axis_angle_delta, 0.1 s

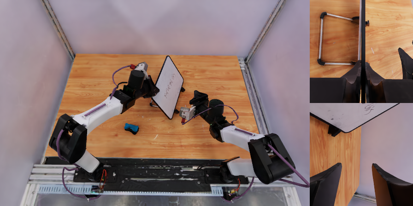R 361 -170 135, 80 53 -28, 31 4 95, 51. L 370 24 185, 72 -52 -47, -23 -81 55, 5. Camera -169 29 956, 51 0 -86, 1 -100 0

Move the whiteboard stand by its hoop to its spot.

right position: 0.6 1.2 0.5; rotation: -0.56 -0.09 0.82 5.4; gripper: 5.0
left position: 0.0 0.6 4.8; rotation: 0.80 -0.46 0.38 2.0; gripper: 0.0
